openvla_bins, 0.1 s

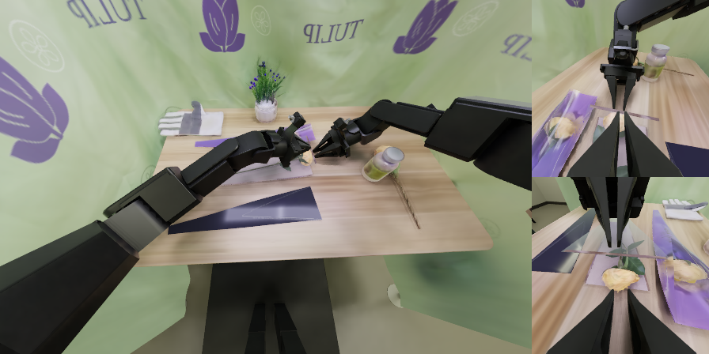R 175 -83 541, -85 42 31, -25 -85 46, 19. L 125 -91 482, 89 -8 45, 32 82 -48, 7. Base. Camera 465, 1 -48 -88

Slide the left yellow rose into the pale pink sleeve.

129 129 131 129 132 127 47 128 128 128 128 128 128 2 128 128 128
